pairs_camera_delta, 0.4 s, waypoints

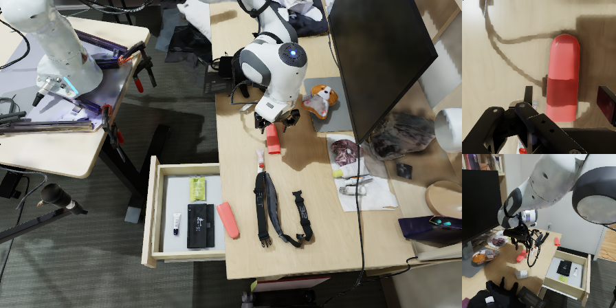R 142 -80 1002, -1 45 89, 100 -7 4, 68. Camera 919, 0 -45 -89

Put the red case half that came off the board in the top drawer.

position x=+4 y=+21 z=+41 rotation rx=-0.2 ry=+0.1 rz=-0.1 grip=-1
